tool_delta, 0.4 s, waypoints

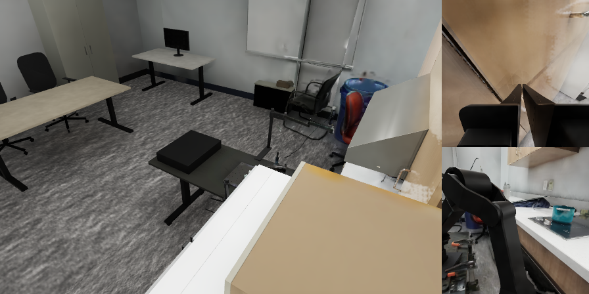R 489 1440 984, 32 44 -84, -95 19 -26, 2. Camera 1473, 0 55 84, 100 0 0

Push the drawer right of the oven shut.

R500504494499500501501
